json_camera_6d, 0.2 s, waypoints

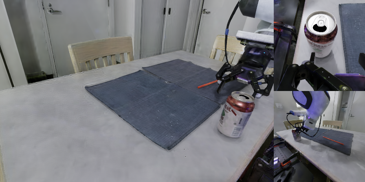R 289 22 506, -55 83 -11, -69 -37 63, 87. Camera 330, 4 -88 -48
{"arm": {"position": [0.289, 0.022, 0.506], "rotation": [-0.481, -0.413, -0.773, -0.686, -0.371, 0.626], "gripper": 0.087}}

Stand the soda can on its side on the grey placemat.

{"arm": {"position": [0.301, 0.035, 0.479], "rotation": [-0.452, -0.396, -0.799, -0.729, -0.352, 0.587], "gripper": 0.088}}
